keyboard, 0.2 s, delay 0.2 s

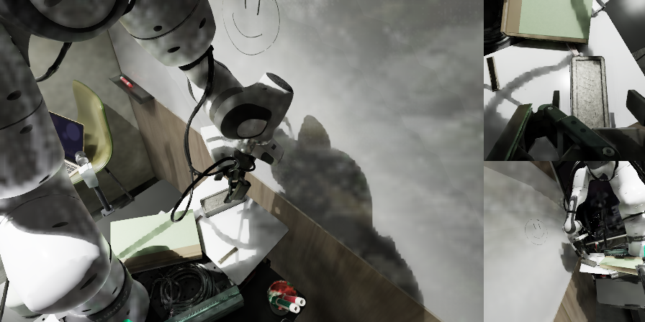R -54 627 532, -39 92 -8, -37 -8 92, 77. Camera 757, 0 70 72, 100 0 0

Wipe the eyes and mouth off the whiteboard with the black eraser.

> d1 f7 w1
